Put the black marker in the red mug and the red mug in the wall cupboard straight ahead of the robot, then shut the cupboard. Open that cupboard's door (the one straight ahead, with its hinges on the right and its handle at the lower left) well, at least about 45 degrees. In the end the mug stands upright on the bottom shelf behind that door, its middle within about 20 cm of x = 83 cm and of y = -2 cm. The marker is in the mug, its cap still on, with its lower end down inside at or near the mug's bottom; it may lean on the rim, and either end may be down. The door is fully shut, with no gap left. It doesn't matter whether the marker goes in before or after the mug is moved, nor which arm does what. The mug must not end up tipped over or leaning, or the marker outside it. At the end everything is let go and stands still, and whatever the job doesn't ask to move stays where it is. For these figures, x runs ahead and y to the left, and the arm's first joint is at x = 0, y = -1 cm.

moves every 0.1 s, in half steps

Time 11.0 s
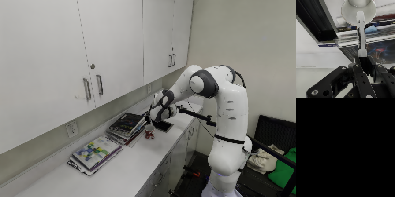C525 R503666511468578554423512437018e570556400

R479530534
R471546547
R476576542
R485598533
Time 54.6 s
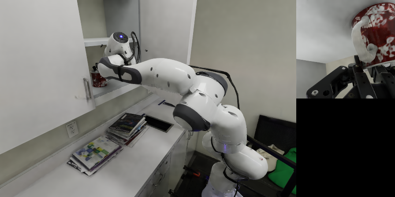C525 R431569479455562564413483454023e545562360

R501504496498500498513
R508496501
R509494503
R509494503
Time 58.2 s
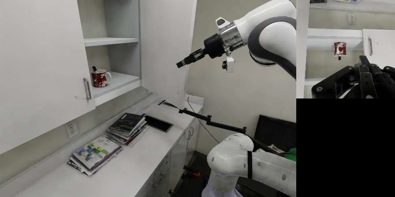C525 R532541401424554536455497411000e633591309

R520502501508500499500
R511502506508502499500
R509500507508504499500
R509498507508504499500
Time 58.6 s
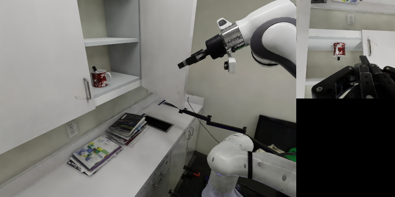C525 R533542400424554536456497410000e634592309

R509496507508504499500
R509496505506504501500
R507496503504504501500
R503496504
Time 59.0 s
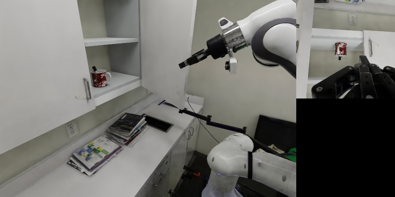C525 R534541400425554538455499411000e634593309

R501498504
R499498506
R499498506
R499500504
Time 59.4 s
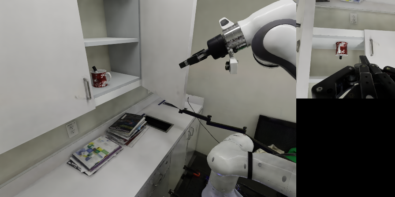C525 R535541401425553539454500411000e634594308

hold
hold
hold
hold
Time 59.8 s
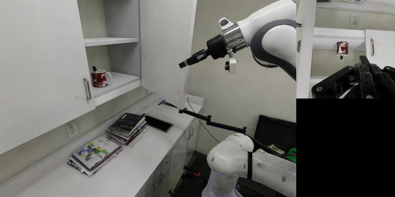C525 R535541401425553539454500411000e634594308

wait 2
R511496504500496500500
R522496513500494500500
R558492533500486500500
R591490550500480500500
R617488562498472498500
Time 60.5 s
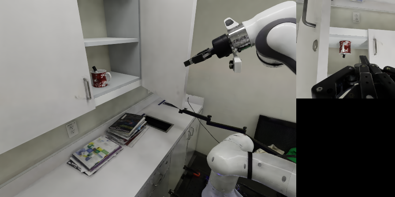C525 R543541407423552538456501410000e636593310

R628486565496466499500
R606484570495466497500
R581484578495470495500
R531488592497476492500
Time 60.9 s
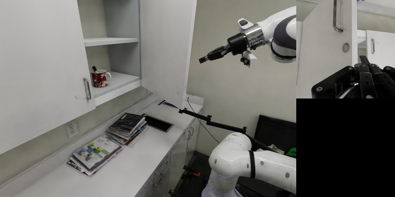C525 R559539416418550529467500406000e644592318

R493492606497484492500
R459494610496488490500
R441494613496494490500
R430494584499496492500
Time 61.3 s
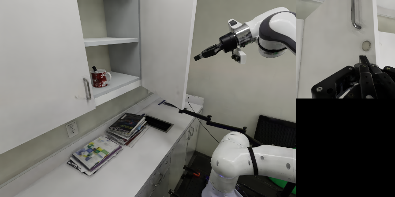C525 R556539431417551524472500404000e645583328

R426492556499498494500
R426492518
R425488488
R413488465498500500500
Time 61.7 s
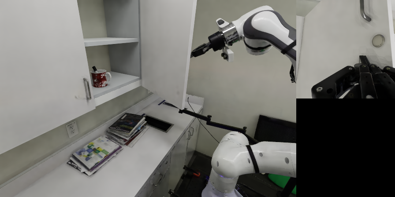C525 R548539435419553524472502404000e643577332

R401492453496504501500
R374498443494508501500
R348502433494510501500
R330506438494514501500
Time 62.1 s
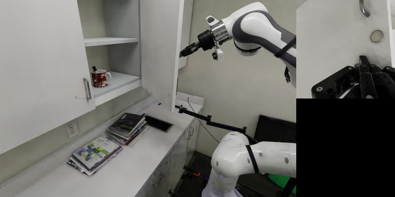C525 R530537426420552528468503405000e639575329

R324508447494514501500
R320508462494516501500e432446503
R320506474494516501500
R318504488492514501500
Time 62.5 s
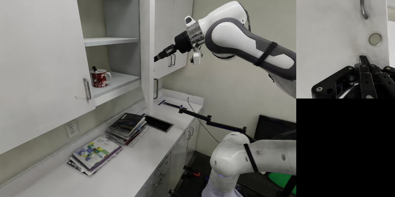C525 R505539419422552535460503408000e630570327

R315500497492514501500
R313494511492514501500
R309488520492514501500
R307488533492514501500
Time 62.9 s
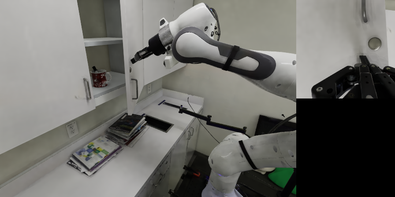C525 R483540418425552541454503411000e618562329

R306486543492514501500
R314486554494512501500
R323484560494512501500
R345482559494510501500
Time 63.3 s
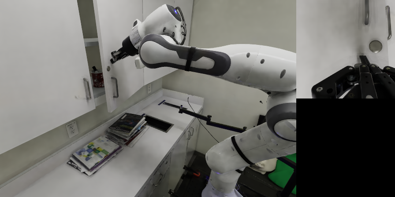C525 R459541425429553546447503415000e599553337

R363478556494508503500
R393476543493506505500
R416474532493504505500
R438476520495502505500
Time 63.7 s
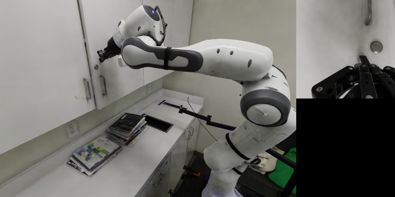C525 R442541433431553549443502418000e585549349

R451478512497502505500
R460480506
R466484503
R474484500
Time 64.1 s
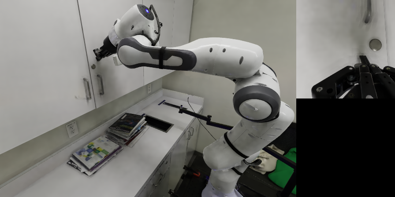C525 R439540435431553550442502418000e582549353

R479486497
R483488497
R485488494
R485488494
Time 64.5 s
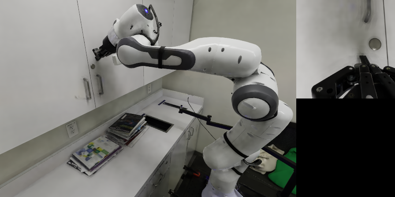C525 R438540436431553550443502418000e581548354

R487488494
R489492496
R491496497
R492498499
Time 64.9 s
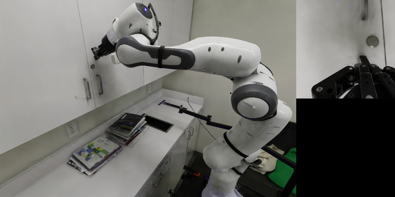C525 R437539435431552550442501418000e581548354

R494498499
R494500499
R494500499
R494500501
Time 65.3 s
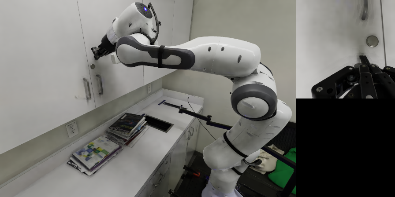C525 R437539435431553550442501419000e581548354

R494500501
R494500501
R494500501
R494500501
R494500501
R505504493
R516506485
R545524465498498500540
R574542444498498500540
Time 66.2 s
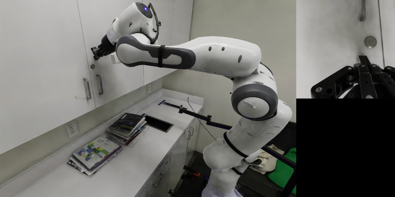C525 R437540433430553548443499418007e582549353

R601568431500500500540
R618586429504502499540
R618588439506504499540
R614586452506504501540
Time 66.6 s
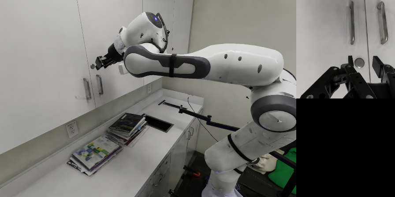C525 R445548424430555546444499417040e590550344

R597566471504504501540
R580550483504504501538
R562530492503502504529
R548518498503502504520
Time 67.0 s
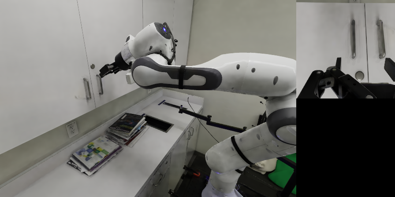C525 R452556420431554548443500418077e597554336

R538510500503500504510
R535508501
R533506501
R533506501
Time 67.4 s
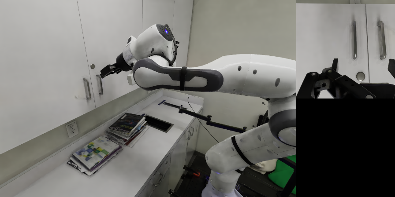C525 R454556420431554549442500418087e598554335

R528506500
R522506497
R512504496
R504504499
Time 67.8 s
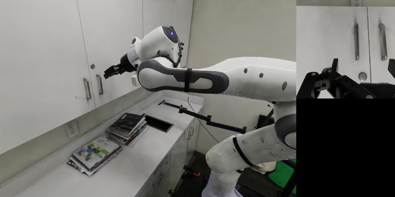C525 R458557420430553549443500418087e601556332

R498502500
R494500503
R492498503
R492498503
R492498503
R492498503
R494498503
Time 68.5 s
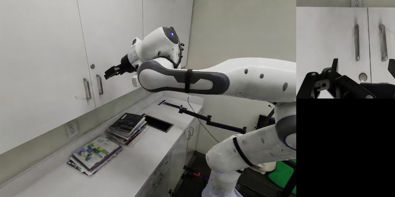C525 R458557420431553549442500418087e601556332

R494496501
R494496501
R496496501
R498496500
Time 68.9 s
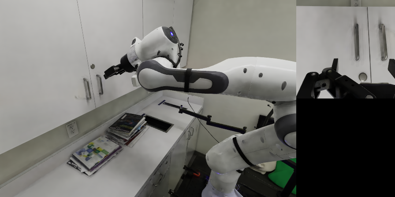C525 R457557420430553549443500418087e601556333

hold
hold
hold
hold
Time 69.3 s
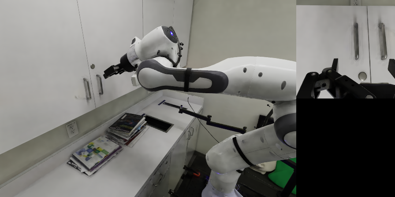C525 R457557420430553549443500418087e601555333

hold
hold
hold
hold
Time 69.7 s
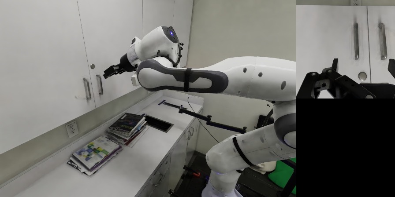C525 R457557420430553549443500418087e601555333

hold
hold
hold
hold
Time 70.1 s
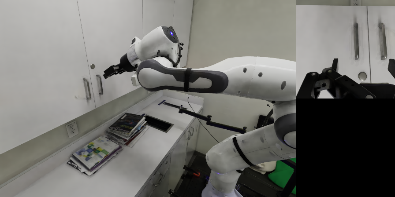C525 R457557420430553549443500418087e601555333

hold
hold
hold
hold
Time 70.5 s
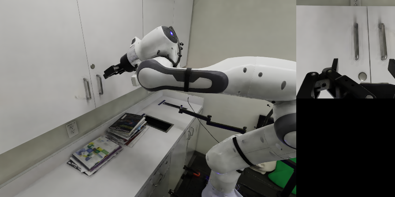C525 R457557420430553548443500418087e601555333

done
